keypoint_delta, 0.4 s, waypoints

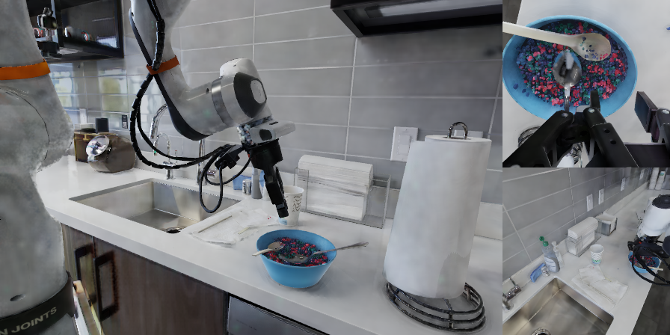R 81 238 644, 34 94 -3, 10 0 100, 40. Camera 370, 1 21 98, 100 -3 0

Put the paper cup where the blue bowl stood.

R455538608543474469555477503
